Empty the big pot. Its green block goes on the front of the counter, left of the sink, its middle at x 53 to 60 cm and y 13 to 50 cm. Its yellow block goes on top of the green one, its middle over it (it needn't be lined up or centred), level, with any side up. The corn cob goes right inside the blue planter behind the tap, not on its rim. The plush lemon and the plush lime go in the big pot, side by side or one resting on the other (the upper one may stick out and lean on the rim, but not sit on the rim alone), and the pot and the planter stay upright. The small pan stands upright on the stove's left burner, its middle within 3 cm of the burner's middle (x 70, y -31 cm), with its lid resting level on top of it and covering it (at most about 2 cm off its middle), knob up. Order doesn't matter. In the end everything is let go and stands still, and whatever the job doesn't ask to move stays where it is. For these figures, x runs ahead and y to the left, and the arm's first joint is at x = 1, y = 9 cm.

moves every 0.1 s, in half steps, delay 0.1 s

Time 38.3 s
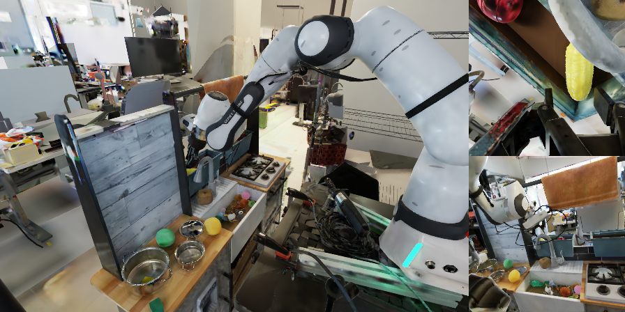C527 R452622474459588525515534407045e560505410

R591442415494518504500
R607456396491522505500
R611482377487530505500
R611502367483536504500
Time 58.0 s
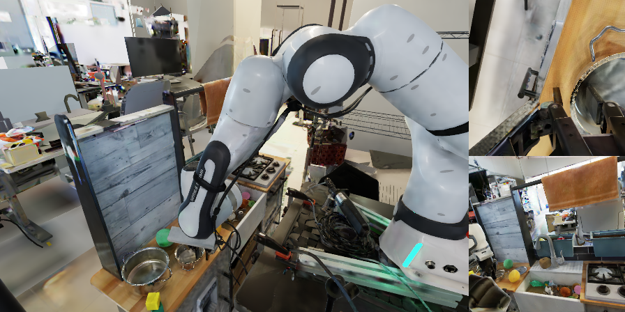C527 R474668391500600499402500520029e536512360

R504500502
R504500500
R504500500
R504500500
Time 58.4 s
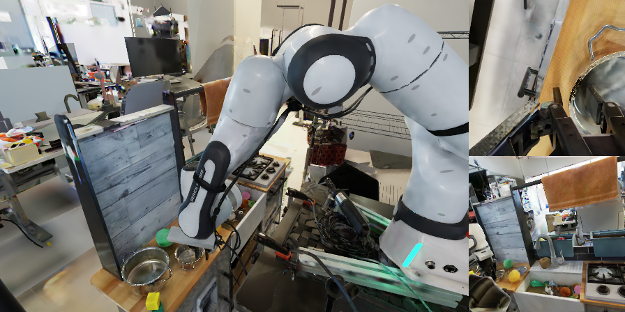C527 R474668391500600499402500521029e536512360

hold
hold
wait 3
R501500498501500498472
R501500498501500498472
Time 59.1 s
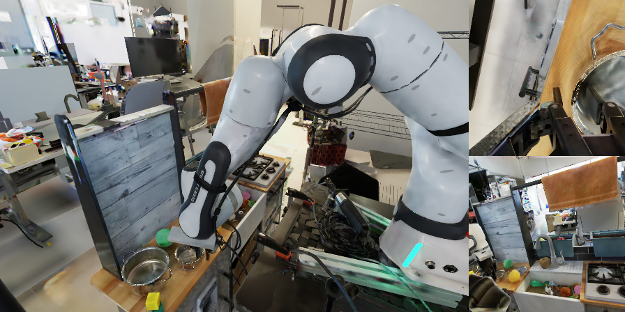C527 R474668391500600500402500521028e536512360

R501500498501500498474
R500498500501498498483
R502498501501498498491
R502500501500500500492
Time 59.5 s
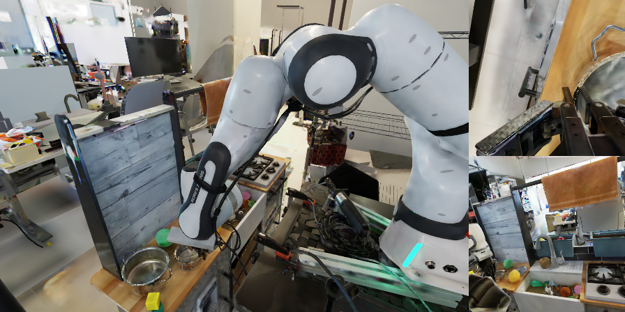C527 R474668391500600500402500521009e536512359

R502500501500500500492
hold
R512464503502500496492
R519428506
R527386524502498496492
R532356537499496497492
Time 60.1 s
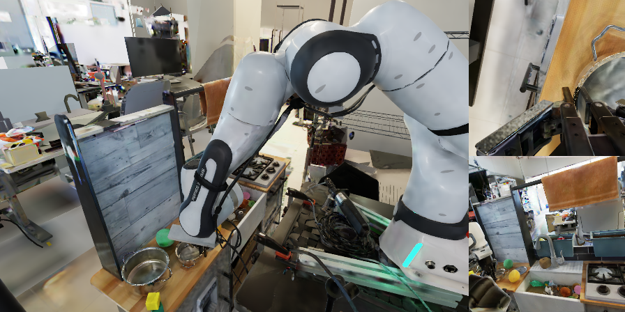C527 R475664393500600502402500521009e537509359

R550368582494496498492
R567392620492496499492
R576430649492496499492
R578458665494494499492
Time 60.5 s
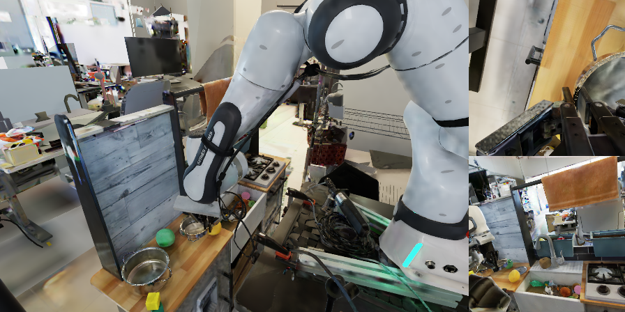C527 R480647405500600502403500522009e544496362

R568484672496494498492
R555502673496492498492
R549508671496492498492
R542510672498490499492
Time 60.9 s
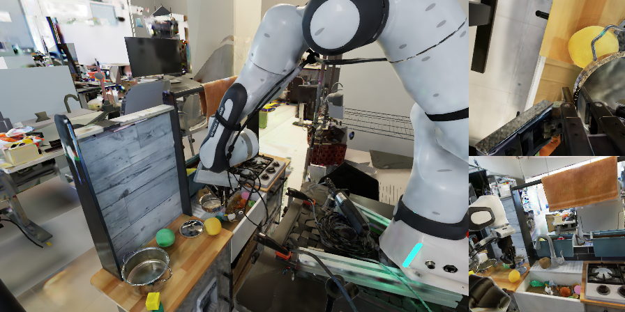C527 R493643432501600501403501524009e548493376

R543512675498490499492
R547516676498490499492
R548518679498490499492
R547518681500492500492
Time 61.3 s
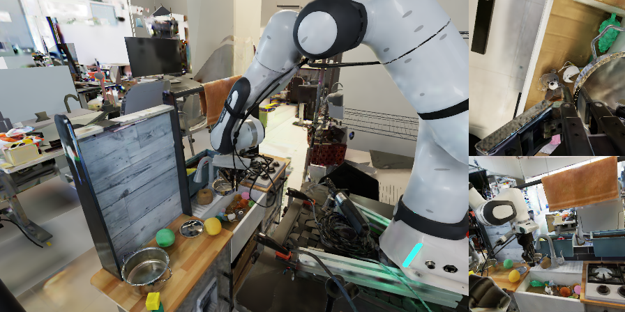C527 R503642456501600500403501523009e551496388

R548518683500492500492
R548518683500490500492
R547520685498490499492
R547522685498490499492
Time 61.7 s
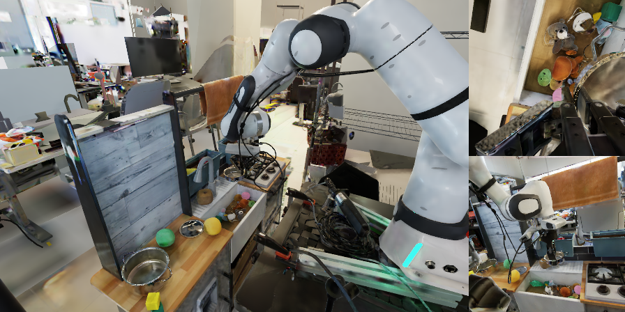C527 R514642482501600500403501524009e555502401

R549526688501490498492
R550530690501490498492
R549538688501490498492
R549544688500490500492
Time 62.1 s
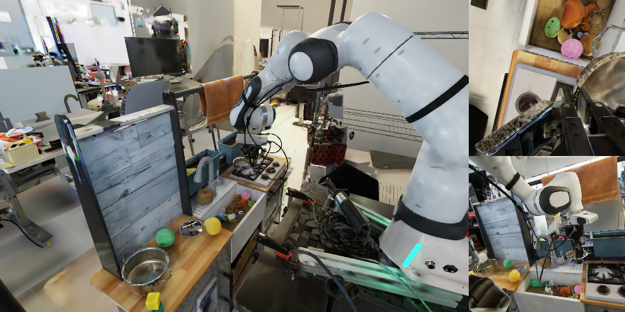C527 R524642507501600500403501523009e560512414

R534566660500494500492
R520588632501496503492
R500598587501494503492
R484598554502494505492
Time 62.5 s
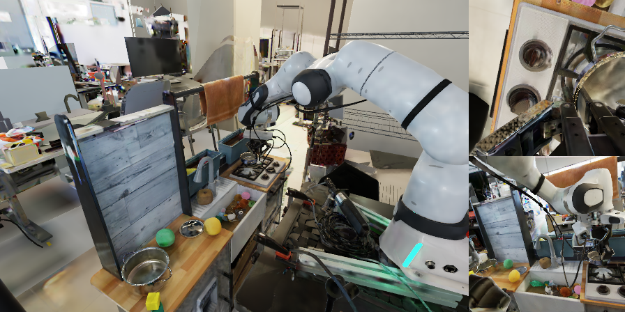C527 R533647527501600499403502524009e567530425

R478580532503494503492
R478560521503496503492
R485532515
R492514514
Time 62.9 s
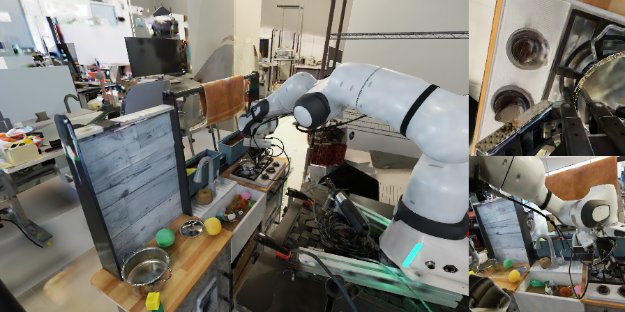C527 R532658530501600499402501522009e570545428

R496506514501498503520
R499504513501498503520
R500506511499498502520
R501508509499498502511
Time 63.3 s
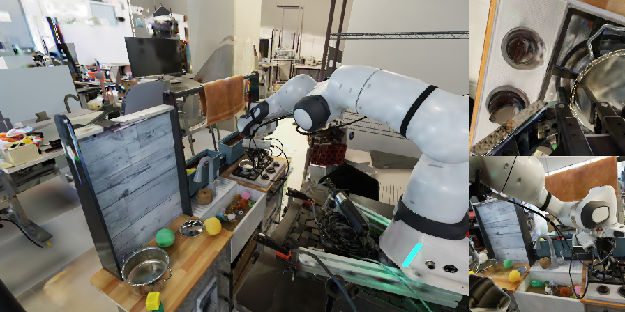C527 R531659531501600500402501522022e571546428

R501508509
R500508511
R496506509
R492502508
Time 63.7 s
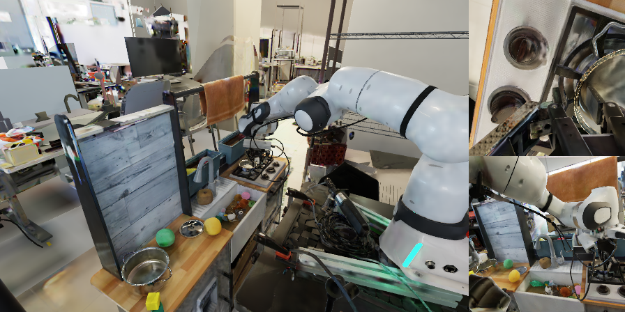C527 R532660531500600499402501522029e572548428

R491498505
R493496501
R496496500
hold
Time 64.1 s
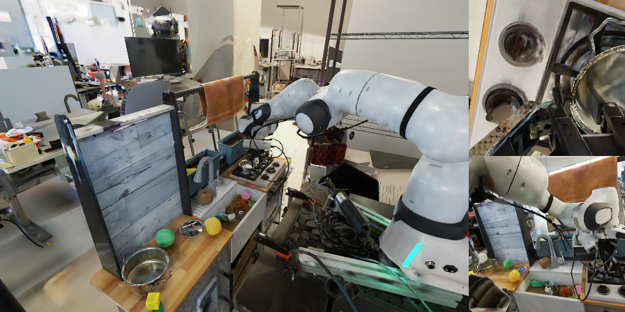C527 R531660532500600500402500521029e573550429

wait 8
R503470493
R503440488501500498500
R484424450500490500540
R462416410501482503540
